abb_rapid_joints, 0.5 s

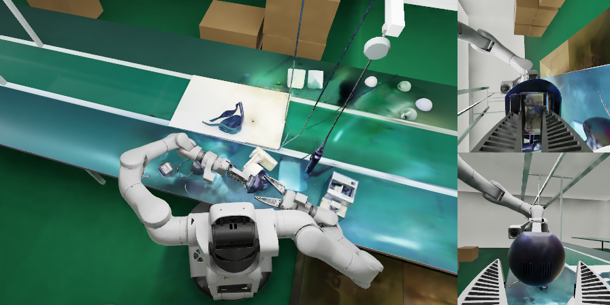R joints -123 -53 1 -98 54 51 58, 262 -160 207, 48 87 11, 87 -49 1, 105. L joints -5 41 105 -84 63 -59 46, 292 -98 221, -47 -86 -21, 10 18 -98, 26. Camera -195 17 1368, 49 -2 -87, -6 -100 -1
T_ROB_R: MoveAbsJ [-123.4,-52.5,0.9,-98.1,53.8,51.3,58.2], vmax, fine, tool0;
T_ROB_R: g_MoveTo 104.5;
T_ROB_L: MoveAbsJ [-4.8,40.9,104.8,-83.9,63.1,-59.1,45.6], vmax, fine, tool0;
T_ROB_L: g_MoveTo 25.9;

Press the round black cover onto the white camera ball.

T_ROB_R: MoveAbsJ [-122.5,-52.3,0.0,-100.3,51.4,49.8,55.2], vmax, fine, tool0;
T_ROB_R: g_MoveTo 105.1;
T_ROB_L: g_MoveTo 19.4;
